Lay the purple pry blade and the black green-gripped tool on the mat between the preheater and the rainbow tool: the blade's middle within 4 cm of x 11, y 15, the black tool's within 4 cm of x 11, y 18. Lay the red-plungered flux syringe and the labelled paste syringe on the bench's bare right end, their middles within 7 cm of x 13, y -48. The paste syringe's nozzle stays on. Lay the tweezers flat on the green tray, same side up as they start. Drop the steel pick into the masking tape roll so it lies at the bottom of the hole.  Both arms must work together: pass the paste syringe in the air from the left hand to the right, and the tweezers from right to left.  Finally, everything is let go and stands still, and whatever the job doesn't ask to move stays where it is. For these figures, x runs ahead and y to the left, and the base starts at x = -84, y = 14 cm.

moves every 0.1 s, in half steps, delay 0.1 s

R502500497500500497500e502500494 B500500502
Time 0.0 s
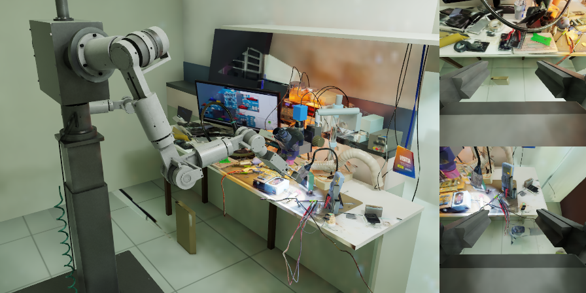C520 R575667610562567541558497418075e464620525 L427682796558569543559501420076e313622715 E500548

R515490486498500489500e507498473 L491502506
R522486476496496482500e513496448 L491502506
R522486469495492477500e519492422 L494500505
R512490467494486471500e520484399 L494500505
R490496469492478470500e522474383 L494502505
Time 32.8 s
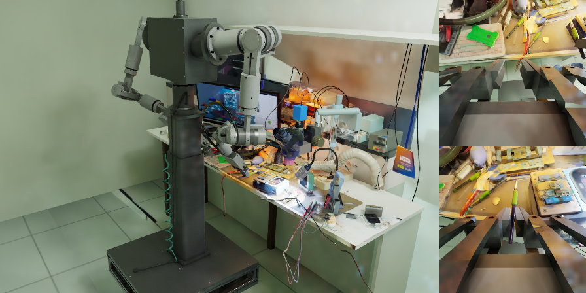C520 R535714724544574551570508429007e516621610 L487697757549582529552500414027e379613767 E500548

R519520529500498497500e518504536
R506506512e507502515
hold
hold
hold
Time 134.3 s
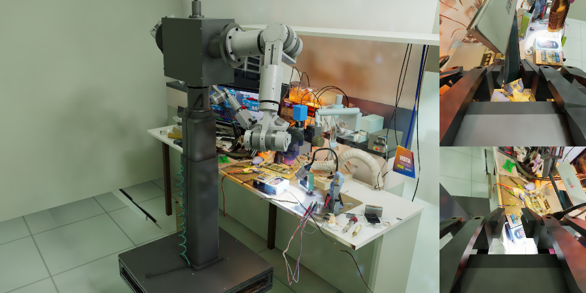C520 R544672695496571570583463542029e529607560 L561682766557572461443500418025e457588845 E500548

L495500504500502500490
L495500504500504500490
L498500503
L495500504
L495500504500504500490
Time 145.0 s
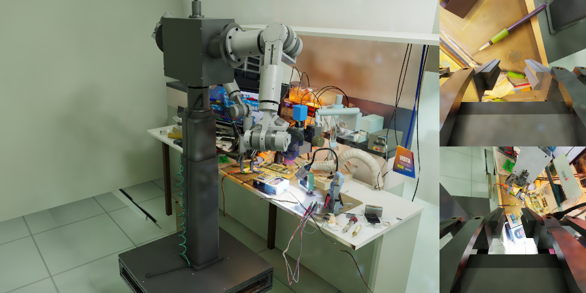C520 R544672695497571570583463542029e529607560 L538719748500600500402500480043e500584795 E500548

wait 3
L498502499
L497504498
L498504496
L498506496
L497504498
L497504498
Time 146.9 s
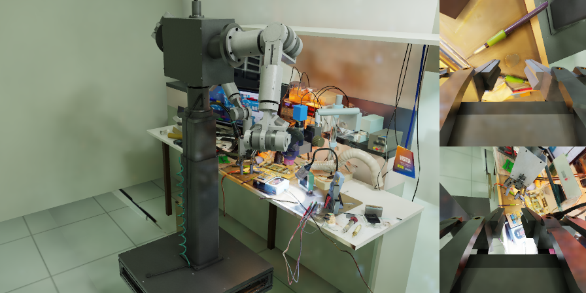C520 R544672695497571570583463542029e529607560 L537723747500600501402501480043e499586791 E500548

L500506497
L500506497
L500506497
L500506497
L500506497
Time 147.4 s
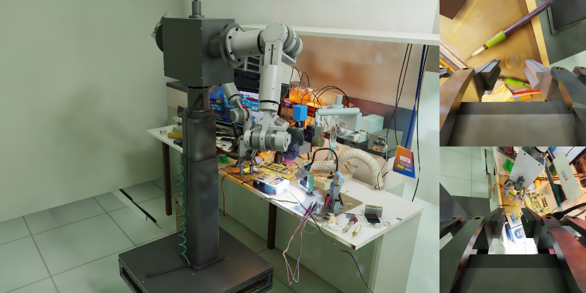C520 R544672695497571570583463542029e529607560 L537724746500600501402501480043e499587789 E500548

L500506497
L500504497
L498506499
L500506500
L500504500
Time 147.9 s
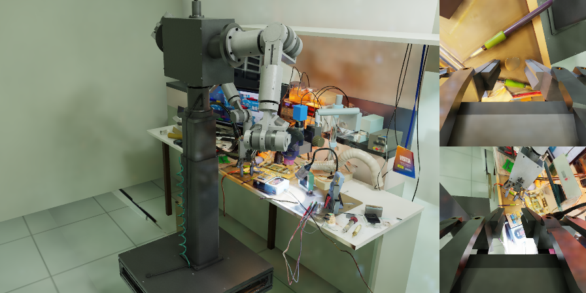C520 R544672695497571570583463542029e529607560 L538725746500600501402501480043e498588788 E500548

L498504499
L498506499
L500506500
L501506498
L498506499
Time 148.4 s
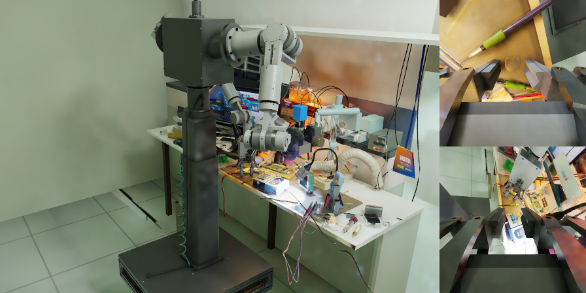C520 R544672695497571570583463542029e529607560 L538727746500600501402501480043e497589787 E500548

L500500500
L500500500
L499500502500500500495
L500496500500500500495
hold
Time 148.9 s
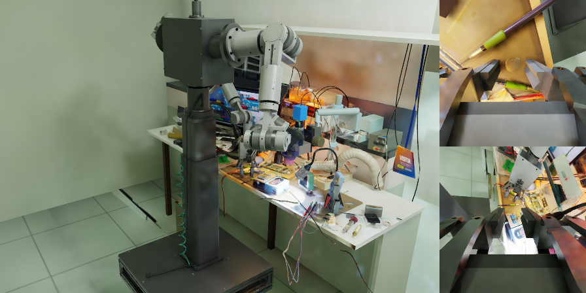C520 R544672695497571570583463542029e529607560 L538727746500600501402501481042e497589786 E500548

hold
L500498500
hold
hold
hold
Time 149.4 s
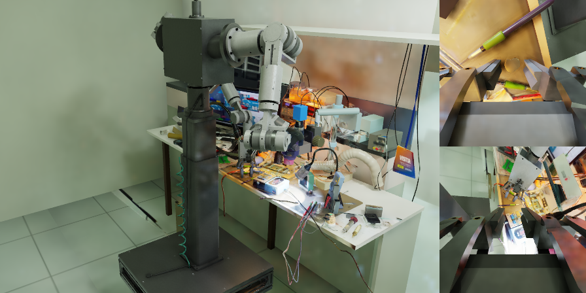C520 R544672695497571570583463542029e529607560 L538727746500600501402501481040e497589787 E500548

hold
L500498500500500500495
L500498500500500500495
L500500500500500500495
L500500500500500500495
L500500500500500500495
L500500500500500500495
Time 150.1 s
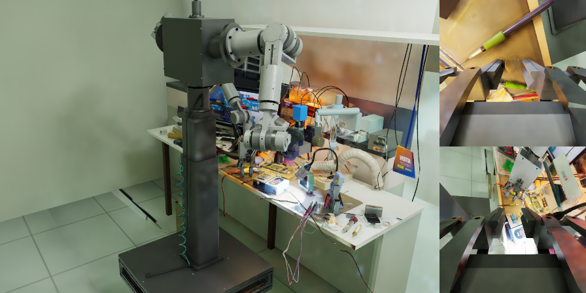C520 R544672695497571570583463542029e529607560 L538726746500600501402501481032e498589787 E500548

L498500499500500500495
L500500500500500500495
L500500500500500500495
L501500498500500500495
L501500498500500500495
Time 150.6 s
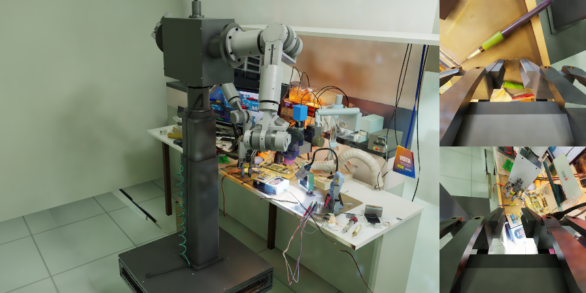C520 R544672695496571570583463542029e529607560 L537726746500600501402500481026e498589787 E500548

L502500501500500500495
L502500501500500500495
L503500500500498500495
L503500500500498500495
L503500500500500497508
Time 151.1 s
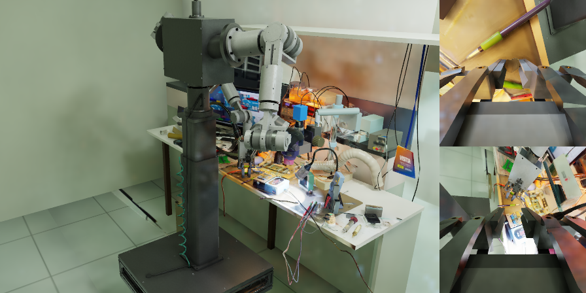C520 R544672695496571570583463542029e529607560 L537726746500600501402500481022e497589787 E500548

L500498500
hold
hold
hold
hold
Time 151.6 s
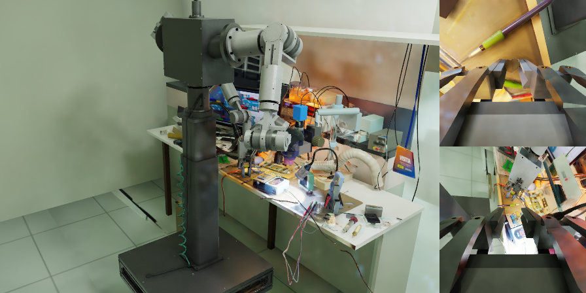C520 R544672695496571570583463542029e529607560 L537726746501600501402501481022e498588788 E500548

L501496498
L501492498
L503484500
L503476500
L497476508500496500500
L489478514500490500500
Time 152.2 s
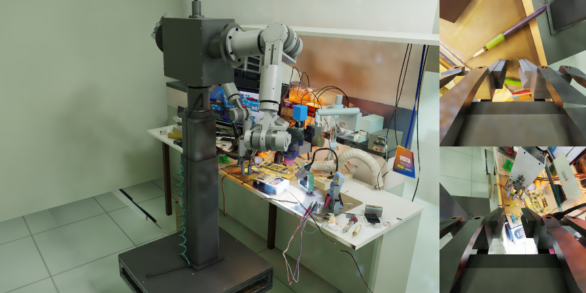C520 R544672695496571570583463542029e529607560 L537722746501600501402501480022e499587791 E500548

L485486521500488500500
L483492523500490500500
L483494523502490501500
L483496523500488500500
L482498521500488500500
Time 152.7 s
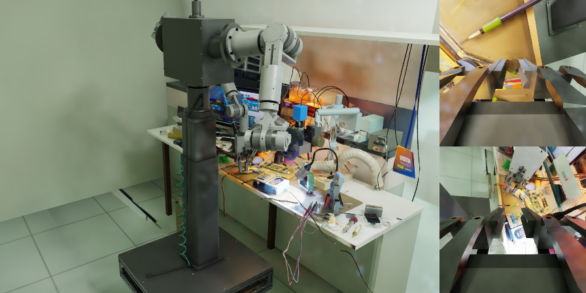C520 R544672695496571570583463542029e529607560 L533719751500600501405501469022e498585799 E500548

L483498523500490500500
L483496520500490500500
L483498523500488500500
L486498519500490500500
L483498520500490500500
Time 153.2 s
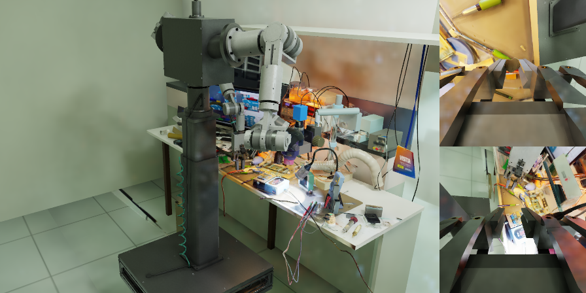C520 R544672695496571570583463542029e529607560 L528718757501600501409501459022e496585807 E500548

L482498521500490500500
L482498521500490500500
L482498521500488500500
L486498519500490500500
L486498519500490500500
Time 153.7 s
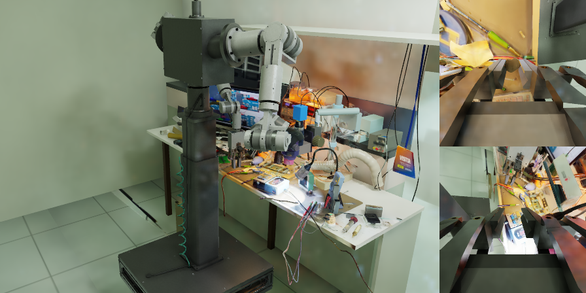C520 R544672695496571570583463542029e529607560 L523718762501600501414501449022e492585815 E500548

L483498520500490500500
L482498521500490500500
L482498521500488500500
L484498518502490501500
L483500520502490501500
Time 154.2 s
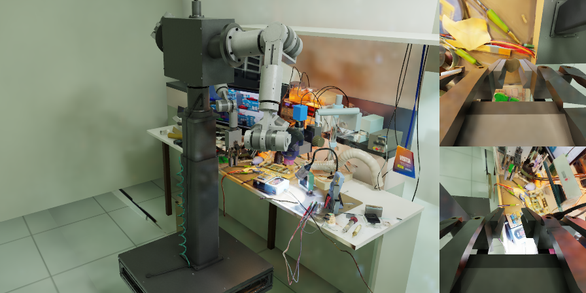C520 R544672695496571570583463542029e529607560 L519717767500600501419501441022e488585821 E500548

L483498520500488500500
L482498521499488502500
L482498521500490500500
L484498518500490500500
L484498518500490500500
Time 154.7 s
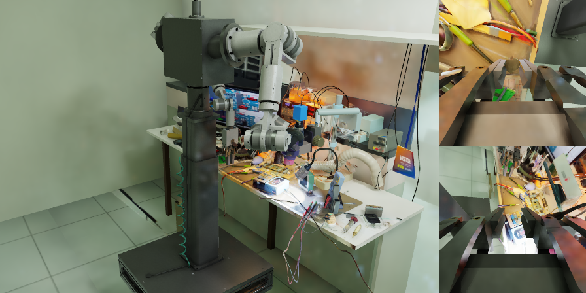C520 R544672695496571570583463542029e529607560 L514717772500600501426500433022e484586826 E500548

L482498521500490500500
L481498523500490500500
L483498523500488500500
L484500518500490500500
L484498518500490500500
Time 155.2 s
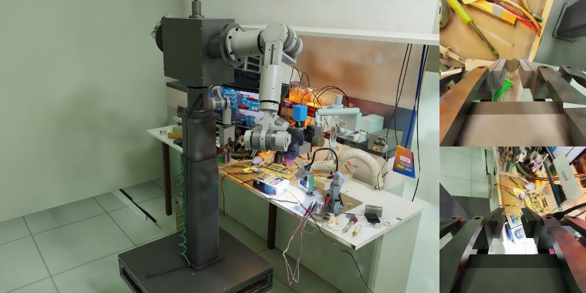C520 R544672695496571570583463542029e529607560 L510716778500600501433500426022e479586832 E500548

L482498521500488500500
L481498523500488500500
L482498521500488500500
L484498518500490500500
L484498518500492500500
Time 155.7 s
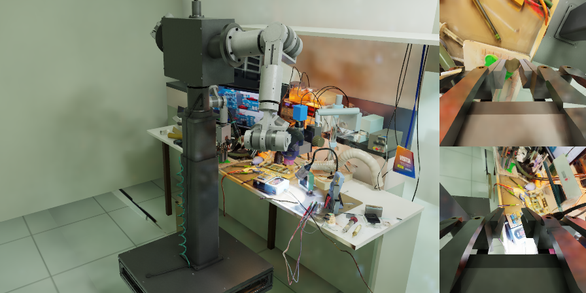C520 R544672695496571570583463542029e529607560 L505716783500600500441500419022e473586837 E500548

L482498521500490500500
L481498523500488500500
L482498521500488500500
L484500518500492500500
L484500518500492500500
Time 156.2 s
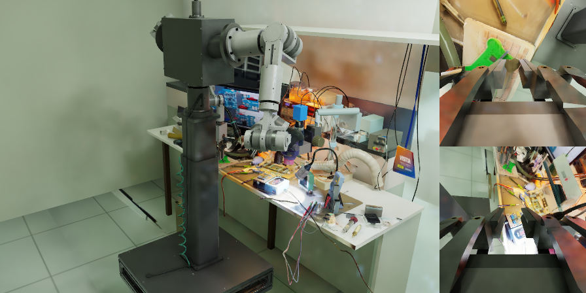C520 R544672695496571570583463542029e529607560 L501715788500600500450500414022e467585842 E500548

L482498521500490500500
L482498521500490500500
L482498521500492500500
L484500518500494500500
L484500518500492500500
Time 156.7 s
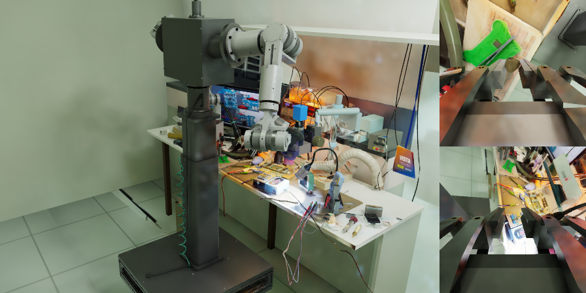C520 R544672695496571570583463542029e529607560 L496715794500600500457500410022e461584846 E500548

L483500520498492499500
L482500521498494499500
L481498523500494500500
L486500519500494500500
L486500519498494499500
